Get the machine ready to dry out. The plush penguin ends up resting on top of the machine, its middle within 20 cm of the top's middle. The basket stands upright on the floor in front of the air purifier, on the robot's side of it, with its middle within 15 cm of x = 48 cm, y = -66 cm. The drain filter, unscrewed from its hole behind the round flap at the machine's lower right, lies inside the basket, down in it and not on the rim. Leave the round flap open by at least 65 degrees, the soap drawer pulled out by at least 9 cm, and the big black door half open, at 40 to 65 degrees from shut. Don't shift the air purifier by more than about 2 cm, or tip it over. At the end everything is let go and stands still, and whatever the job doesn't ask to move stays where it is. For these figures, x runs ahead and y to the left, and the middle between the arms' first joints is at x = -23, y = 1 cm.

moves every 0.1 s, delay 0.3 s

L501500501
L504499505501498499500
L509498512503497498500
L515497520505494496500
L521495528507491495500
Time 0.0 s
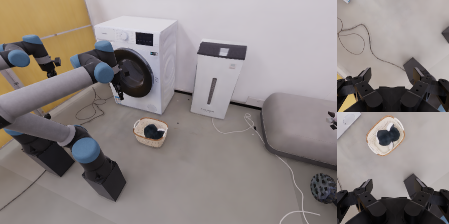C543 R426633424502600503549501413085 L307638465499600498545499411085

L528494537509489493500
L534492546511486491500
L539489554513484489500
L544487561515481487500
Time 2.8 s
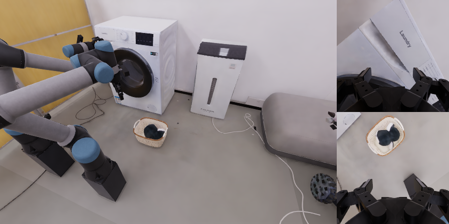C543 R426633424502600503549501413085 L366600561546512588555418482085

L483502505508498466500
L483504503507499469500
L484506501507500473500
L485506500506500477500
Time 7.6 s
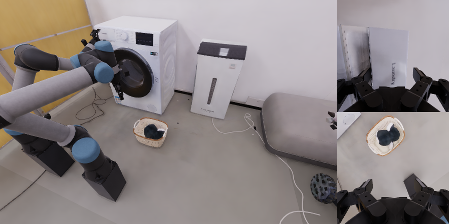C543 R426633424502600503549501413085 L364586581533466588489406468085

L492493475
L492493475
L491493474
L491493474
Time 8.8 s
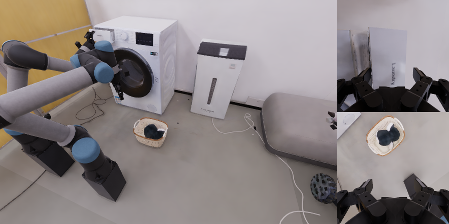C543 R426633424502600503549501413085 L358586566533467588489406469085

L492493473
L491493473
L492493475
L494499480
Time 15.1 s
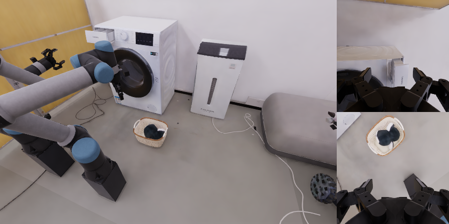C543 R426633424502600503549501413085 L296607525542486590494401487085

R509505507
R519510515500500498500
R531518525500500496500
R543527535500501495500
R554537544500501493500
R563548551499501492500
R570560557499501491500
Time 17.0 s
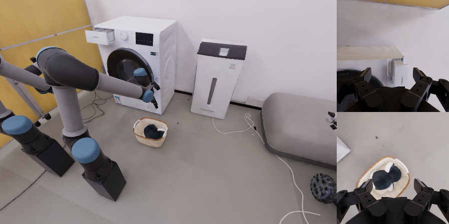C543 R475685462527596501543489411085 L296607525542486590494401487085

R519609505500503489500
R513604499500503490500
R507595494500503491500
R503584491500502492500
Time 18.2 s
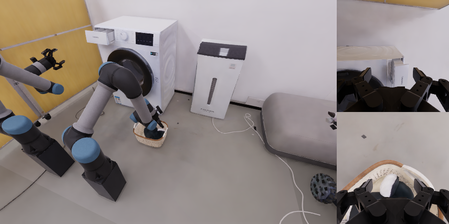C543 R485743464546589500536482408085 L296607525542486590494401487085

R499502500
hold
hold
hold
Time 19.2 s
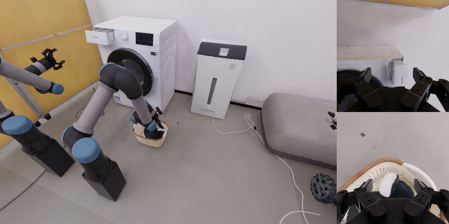C543 R485745463546589500535481408085 L296607525542486590494401487085

R503520499500500500486
R503519499
R503519499
R503517499
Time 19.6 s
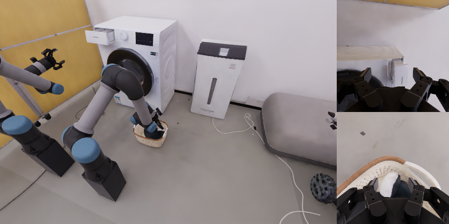C543 R485748463546589500535482408062 L296607525542486590494401487085

R503514499
R503513499
R504512499
R504511499
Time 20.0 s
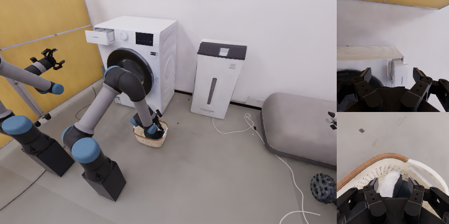C543 R485753463546589500535482408062 L296607525542486590494401487085

R504511499
R503510499
R503509499
R503508499
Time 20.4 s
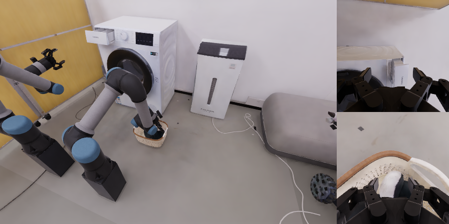C543 R485756463546589500535482408062 L296607525542486590494401487085

R503507499
R503506499
R503506499
R503505499
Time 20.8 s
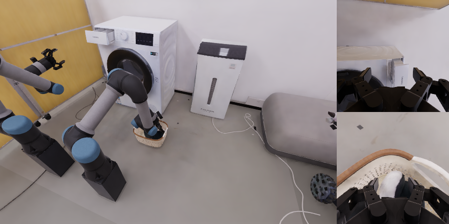C543 R486758463546589500535482408062 L296607525542486590494401487085

R503505499
R502505499
R502505499
R502504499
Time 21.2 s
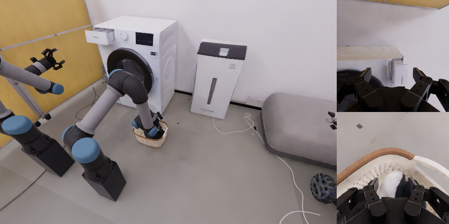C543 R486759463546589500535482408062 L296607525542486590494401487085

R502504499
R502504499
R503504499
R503504499
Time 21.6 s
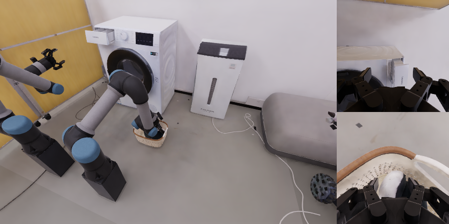C543 R486760463546589500535481408062 L296607525542486590494401487085

R503504499
R502504499
R502504499
R502503499
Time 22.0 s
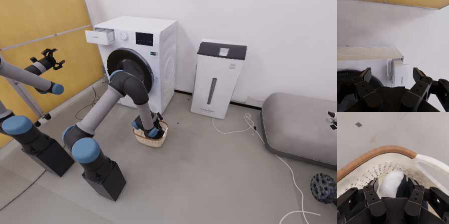C543 R486761463546589500535481408062 L296607525542486590494401487085

R502502500
R502501500
hold
hold
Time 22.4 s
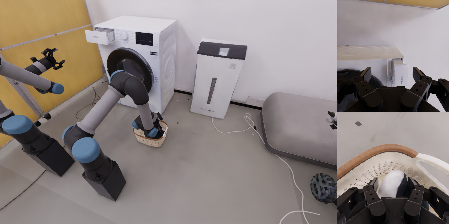C543 R486762463546589500535481408062 L296607525542486590494401487085

hold
R501500499500499500460
R500500499500499500460
R500500499500499500460
hold
R499500499500500500460
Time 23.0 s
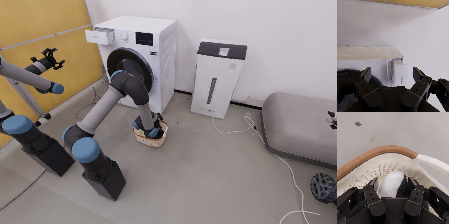C543 R487763463546589500536482408062 L296607525542486590494401487085

R499500500500500500460
R499500500500500500460
R499500500500500500460
hold
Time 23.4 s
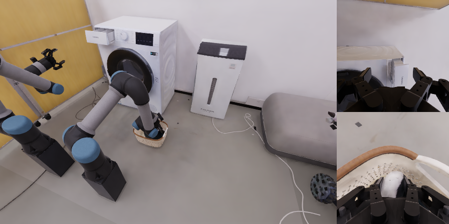C543 R487762463546589501536482409041 L296607525542486590494401487085

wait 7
R500495500
R500490500
R500484500
R500479501
R500475501
R500473501
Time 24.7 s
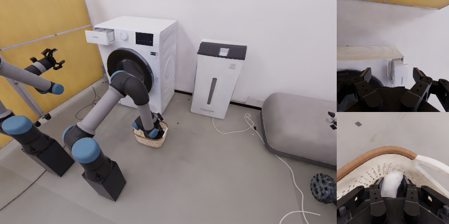C543 R487762463546589500536482409040 L296607525542486590494401487085

R500472502
R500473502
R500473502
R500472502
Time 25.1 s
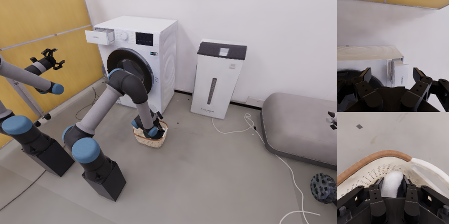C543 R486758463546589500536481409039 L296607525542486590494401487085

R500472501
R500472501
R501471501
R501472502
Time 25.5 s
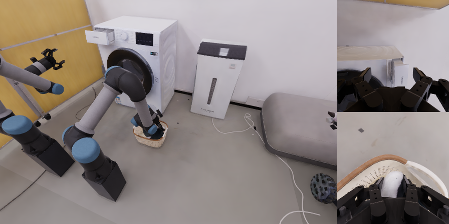C543 R486752463546589500536481409039 L296607525542486590494401487085

R501472502
R500472502
R500472502
R500472501
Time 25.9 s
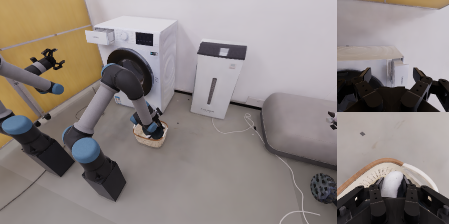C543 R485746463546589500536481409039 L296607525542486590494401487085

R500472501
R500472501
R500472501
R500472501
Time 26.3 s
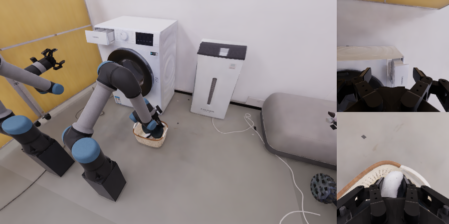C543 R485740463546589500536481409039 L296607525542486590494401487085

R500472501
R500472501
R500472501
R500472501
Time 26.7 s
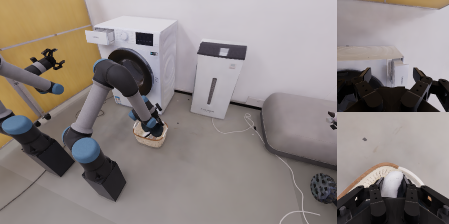C543 R485734463546589500536481409039 L296607525542486590494401487085

R500478501
R501484501
R501489501
R501493501
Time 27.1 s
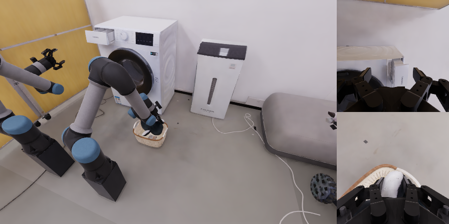C543 R484728463546589500536481409038 L296607525542486590494401487085

R501495501
R501498501
hold
hold
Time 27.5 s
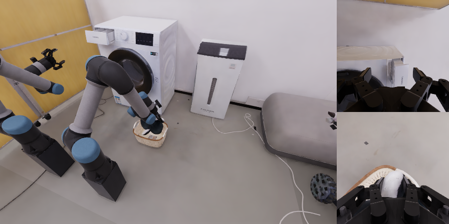C543 R484725463546589500536482409038 L296607525542486590494401487085

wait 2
R500500501
R500497504499498500490
R500493509499495500490
R500487515499491501490
R500479521499486501490
R500471528499482501490
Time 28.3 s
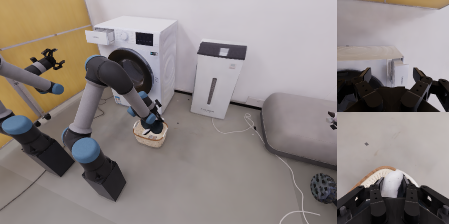C543 R485725463546589501537482409038 L296607525542486590494401487085

R499463533498477501490
R497455539498473500490
R495448543498470499490
R493440547498466498490
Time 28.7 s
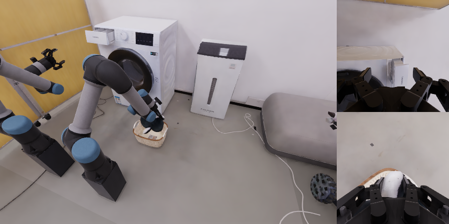C543 R485721468546589504546481413038 L296607525542486590494401487085

R491433549498463497490
R488426551498460496490
R485418552498458495490
R481412552498455493490
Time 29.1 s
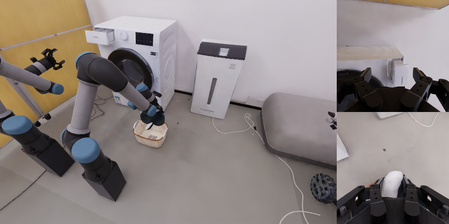C543 R484709477544589514565479427038 L296607525542486590494401487085

R477405551498453491490
R472399549498452490490
R468394545499451488490
R463389542499450486490
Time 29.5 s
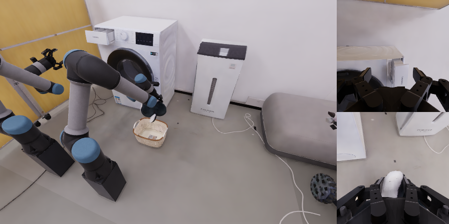C543 R481693488541588525583476449038 L296607525542486590494401487085

R459385537500449484490
R455382532501449482490
R451380527502449480490
R461408519502462484490
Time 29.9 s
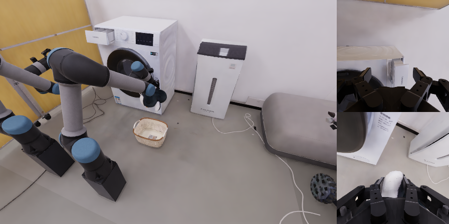C543 R473666501534585540594466491038 L296607525542486590494401487085

R458407514503462483490
R455406510503462482490
R450398506504459479490
R444392502505458477490
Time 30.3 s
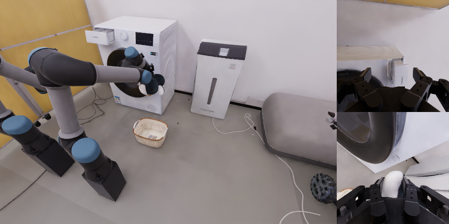C543 R463640508527580554584453527038 L296607525542486590494401487085

R441390498506458476490
R439392493506459475490
R439396488507461475490
R440402485507463475490
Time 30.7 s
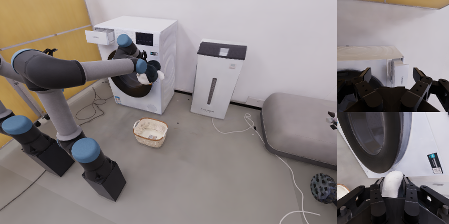C543 R452617510520574564563440550037 L296607525542486590494401487085

R442408482507465476490
R445416480507468478490
R449423479507471479490
R453432478507475481490
